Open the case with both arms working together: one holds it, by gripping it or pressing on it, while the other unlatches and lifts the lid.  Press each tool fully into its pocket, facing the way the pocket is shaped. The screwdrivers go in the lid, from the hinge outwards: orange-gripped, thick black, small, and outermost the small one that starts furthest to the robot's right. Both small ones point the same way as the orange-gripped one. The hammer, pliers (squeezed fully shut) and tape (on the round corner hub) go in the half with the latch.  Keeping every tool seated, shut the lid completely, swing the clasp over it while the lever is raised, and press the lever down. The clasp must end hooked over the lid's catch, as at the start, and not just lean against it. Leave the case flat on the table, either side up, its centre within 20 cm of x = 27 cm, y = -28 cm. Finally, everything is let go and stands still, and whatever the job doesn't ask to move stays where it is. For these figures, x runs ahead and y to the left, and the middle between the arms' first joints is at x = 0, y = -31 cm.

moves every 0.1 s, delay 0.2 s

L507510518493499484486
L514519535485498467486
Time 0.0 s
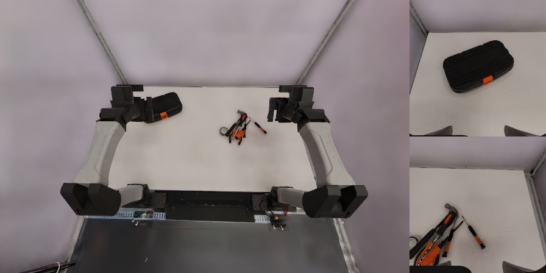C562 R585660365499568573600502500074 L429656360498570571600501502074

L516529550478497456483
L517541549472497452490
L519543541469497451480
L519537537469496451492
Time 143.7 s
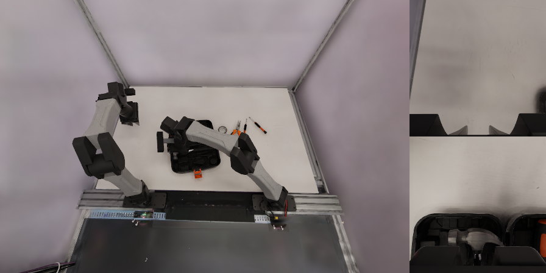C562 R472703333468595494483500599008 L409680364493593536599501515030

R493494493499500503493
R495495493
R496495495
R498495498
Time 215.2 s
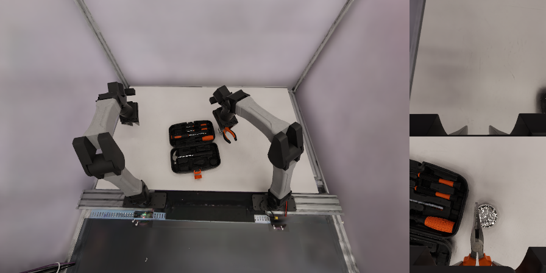C562 R525688359485596525589501546039 L409680364493593536599501515030

R458500457501446503490
R458501458503446504490
R457501459504446505490
R456500461504448505490
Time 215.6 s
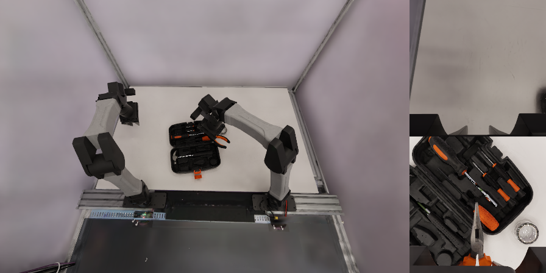C562 R510688347474596514553503585039 L409680364493593536599501515030

R454500462504449506490
R453503468505458507490
R450507474505466508490
R457519480504478506490
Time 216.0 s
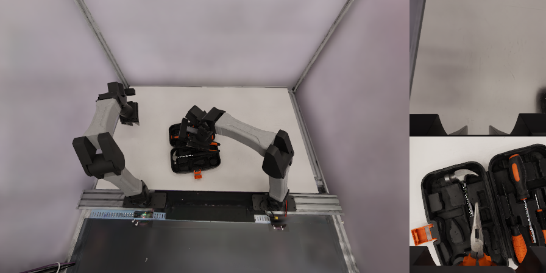C562 R496688333466594500505502600039 L409680364493593536599501515030

R464528485502487504490
R477535484500493501490
R487542482499495497490
R495535484498497496490
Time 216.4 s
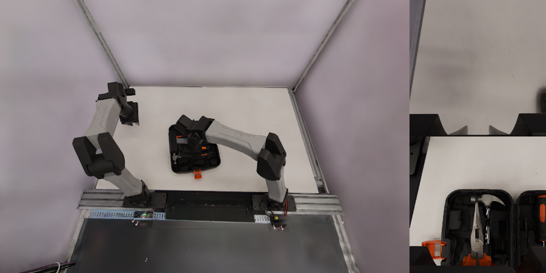C562 R484692326461592495483498599039 L409680364493593536599501515030

R498526488498498497490
R499515493
R500510495
R501510495
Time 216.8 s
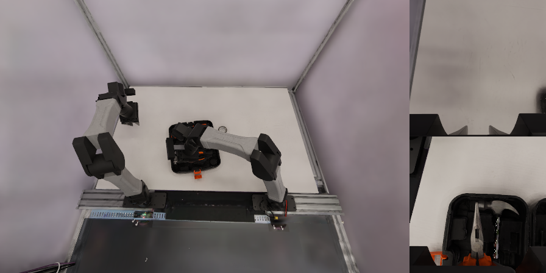C562 R482699323463593493480500598039 L409680364493593536599501515030

R502510494
R502508494
R500505495
R499502497
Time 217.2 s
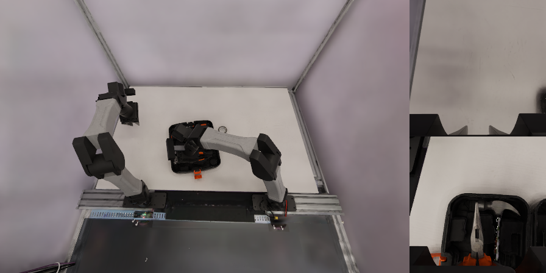C562 R482701323463593493480500598039 L409680364493593536599501515030

R499501498
R501502500
R501501500
hold
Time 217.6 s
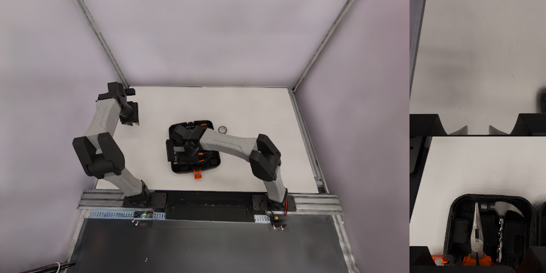C562 R482701322463593492480500598039 L409680364493593536599501515030

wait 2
R500505498500500498490
R499509496499501497490
R499510496499501497490
R499510497499501497490
R499508499500501497490
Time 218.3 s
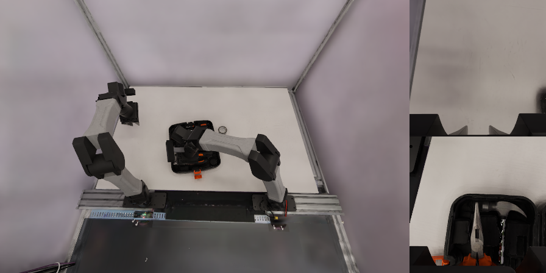C562 R482703321465593491480501598039 L409680364493593536599501515030

R500505500
R500506501
R500505502501501498490
R500505502
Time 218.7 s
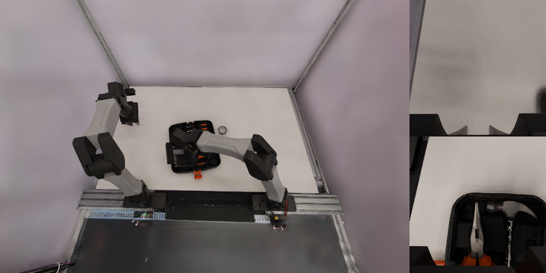C562 R482706320467594490480504598039 L409680364493593536599501515030

R501505502
R500502502
hold
hold
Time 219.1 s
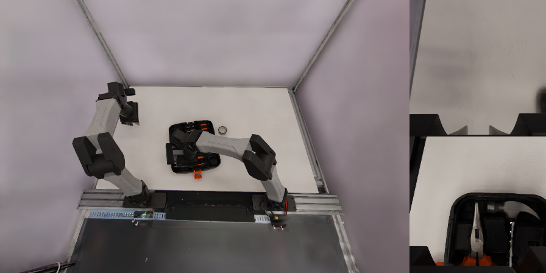C562 R482708320468594490481504598039 L409680364493593536599501515030

R500500502
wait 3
R500500501500500500514
R500500501500500500508
R500500501500500500508
hold
hold
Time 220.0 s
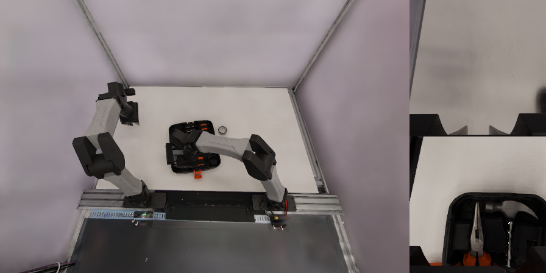C562 R482708320468594491481503598047 L409680364493593536599501515030

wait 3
R510481498501503499500
R520462496502506498500
R491461496504505500500
R460461496505503502500
